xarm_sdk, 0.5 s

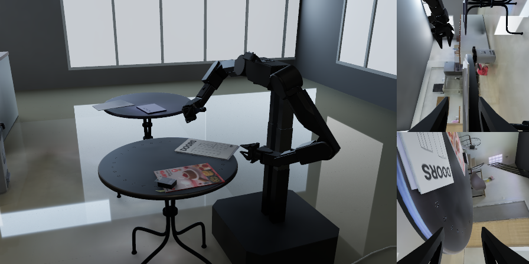R 330 -333 100, 50 85 -18, 31 2 95, 43. L 123 6 7, 47 -88 0, 0 0 -100, 34. Camera 983 1690 791, -32 -88 -34, -94 34 0
right.set_servo_cartesian([329.9, -333.0, 99.8, 100.7, -14.6, 146.9])
right.set_gripper_position(365)
left.set_servo_cartesian([123.4, 6.0, 7.4, -90.0, -0.1, -151.8])
left.set_gripper_position(292)

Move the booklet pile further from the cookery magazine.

right.set_servo_cartesian([329.8, -332.8, 99.7, 100.7, -14.7, 147.0])
right.set_gripper_position(379)
left.set_servo_cartesian([143.2, -31.1, 7.3, -90.0, 0.0, -151.7])
left.set_gripper_position(187)
